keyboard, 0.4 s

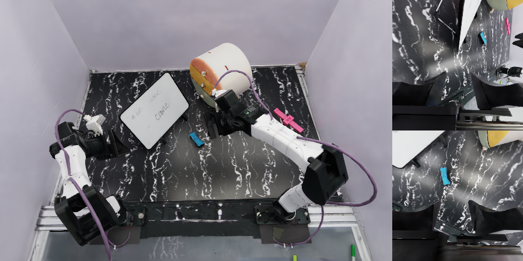R 80 799 476, -31 81 49, 91 10 41, 73. L -294 820 401, 53 63 57, 82 -56 -14, 69. Camera 955, -1 86 51, 100 1 0

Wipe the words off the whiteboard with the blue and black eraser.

R> a26 f36 w2 k4 q4 l4 x5 L> a3 f5 w5 i5 e5 l4
